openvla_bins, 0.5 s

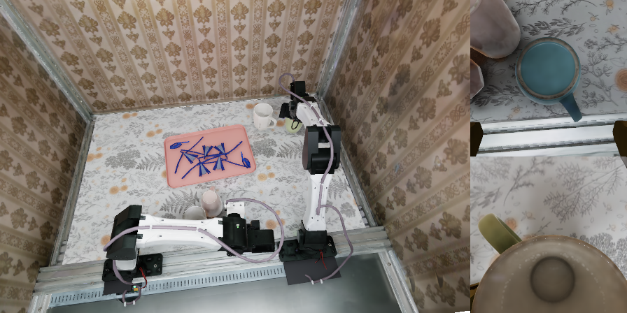R 267 -179 1147, 16 1 99, 96 23 -16, 81. L 1 230 837, 0 4 100, 100 -6 0, 93. Camera 961, -2 -54 -84

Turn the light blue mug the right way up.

128 128 128 128 128 128 110 128 127 172 129 129 125 255
